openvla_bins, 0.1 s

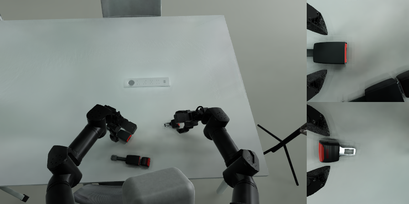R 131 123 1370, -45 25 86, -15 -97 20, 67. L -174 180 1337, 12 51 85, -50 77 -39, 76. Camera 1271, 0 -50 -87

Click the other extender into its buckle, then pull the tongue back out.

128 128 128 128 128 128 74 128 128 128 128 128 128 98
